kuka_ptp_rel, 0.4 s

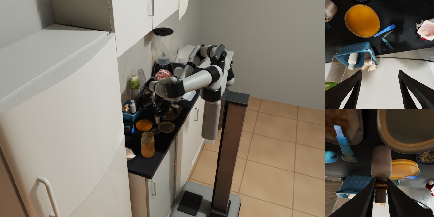R joints -62 47 -94 -122 -83 -8 -52, 360 -25 71, 52 15 -84, -27 96 0, 20. L joints -88 59 -90 -117 -62 -28 -36, 410 112 201, 46 -12 -88, 25 97 0, 58. Camera -282 1478 1236, 31 -77 -56, -93 -37 0

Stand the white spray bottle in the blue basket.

R: PTP_REL {A1 -5.38, A2 3.04, A3 3.85, A4 -3.77, A5 5.99, A6 -4.77, A7 0.10}
R: GRIP(15.2)
L: GRIP(58.6)
